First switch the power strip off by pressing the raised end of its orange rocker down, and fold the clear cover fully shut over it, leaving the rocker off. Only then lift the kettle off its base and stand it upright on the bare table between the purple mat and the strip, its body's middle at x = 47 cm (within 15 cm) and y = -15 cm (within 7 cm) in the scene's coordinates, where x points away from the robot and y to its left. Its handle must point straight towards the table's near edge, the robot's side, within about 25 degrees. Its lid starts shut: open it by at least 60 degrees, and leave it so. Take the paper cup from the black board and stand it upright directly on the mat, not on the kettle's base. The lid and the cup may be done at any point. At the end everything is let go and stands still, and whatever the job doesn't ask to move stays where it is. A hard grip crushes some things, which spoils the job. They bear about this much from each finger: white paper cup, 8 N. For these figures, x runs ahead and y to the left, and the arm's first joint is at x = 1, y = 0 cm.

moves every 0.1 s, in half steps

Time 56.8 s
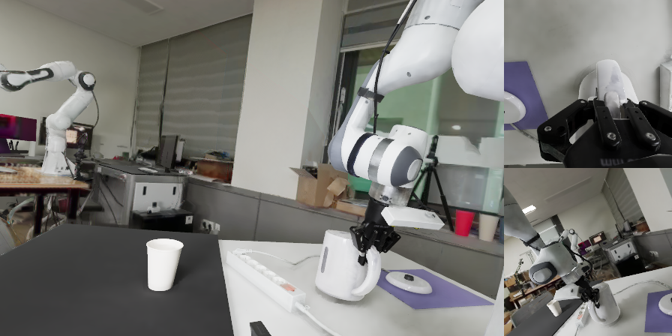C502 R582559432494597523402499478020e585401367

R510482528509502496490
R509480525508502498490
R509480525508502498490
R506482522508502498490
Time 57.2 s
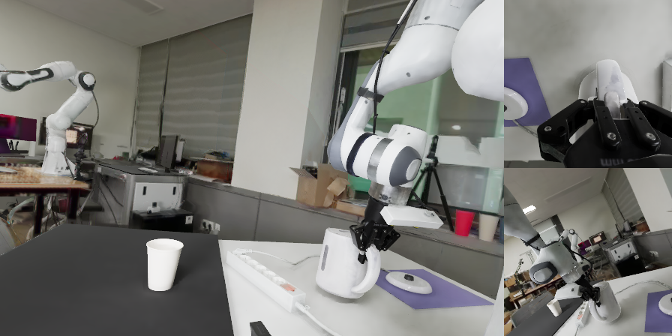C502 R582557434495597525402501479020e586401367

R506488515
R503492506
hold
hold
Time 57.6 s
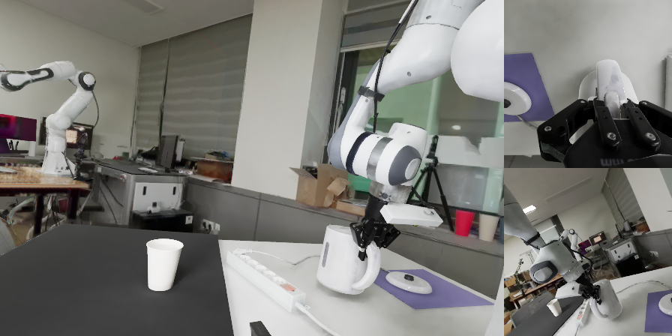C502 R583556435496596527402502479020e586401367

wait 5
R500506496
R502512492
R503520490
R503528486
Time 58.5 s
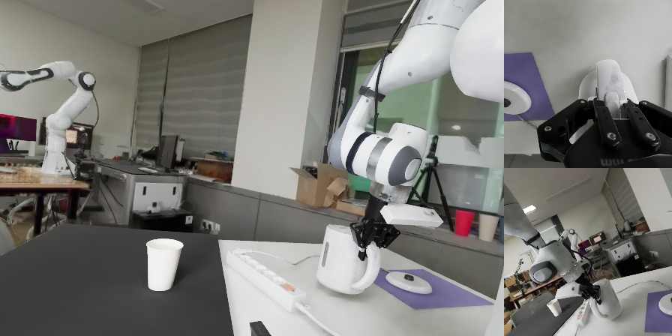C502 R583557435496596527402502479020e588402367

R502528488
R501528489
R500526491
R499524493
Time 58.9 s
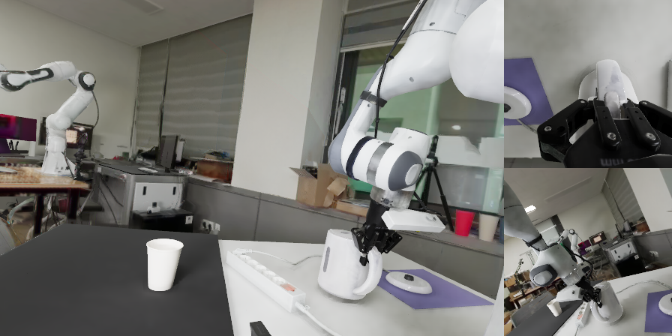C502 R584559434496596527402502480020e590404369

R499524493
R499526493
R498524495
R497520496
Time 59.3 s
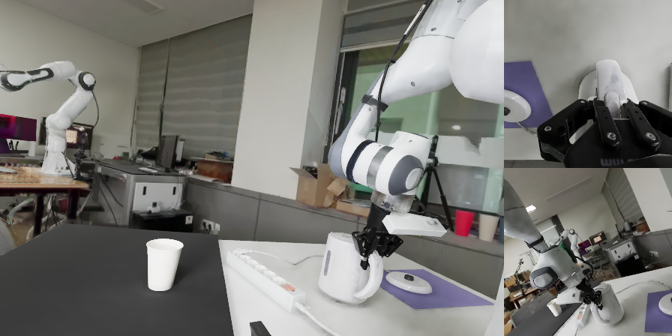C502 R584561433497596527402502480020e592406370

R496516498
R496512500
R495510502
R495508502499498502540
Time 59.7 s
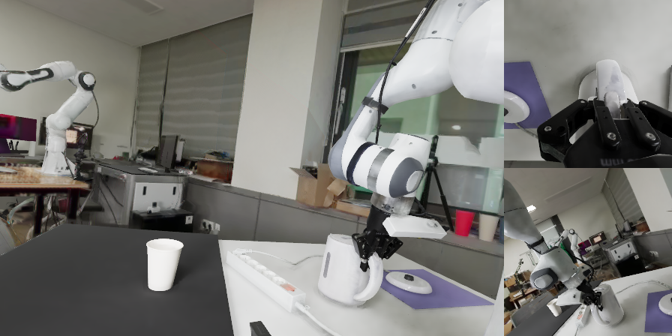C502 R584562433496596527402502479020e593406371

R497506501499500502540
R497506501499500502540
R496506498497502501540
R496508495497502501532
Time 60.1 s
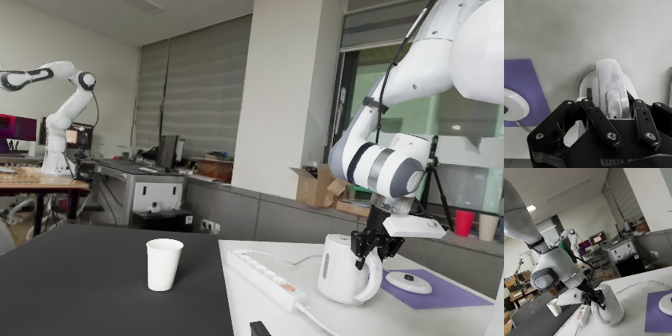C502 R584562434496596528402503478052e593407371

R497508494497502501523
R495508493497500501514
R497508494497500501505
R497504496
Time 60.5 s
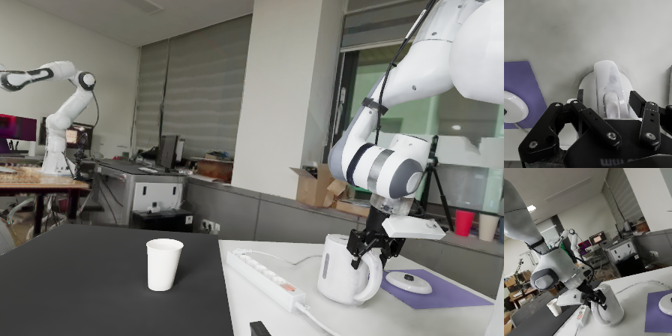C502 R584563433496596527402502479071e593407371

hold
hold
hold
hold
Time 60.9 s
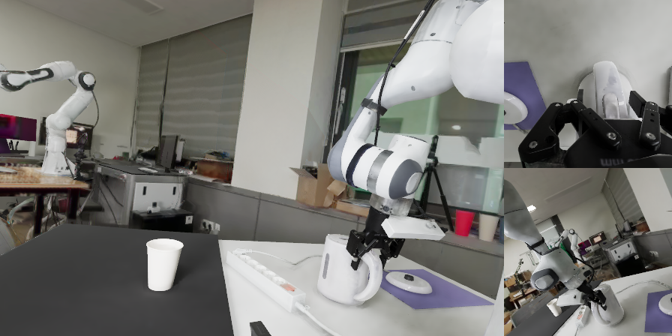C502 R583563433496596526402502479071e593407371

hold
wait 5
R501480494
R501460489
R504430480
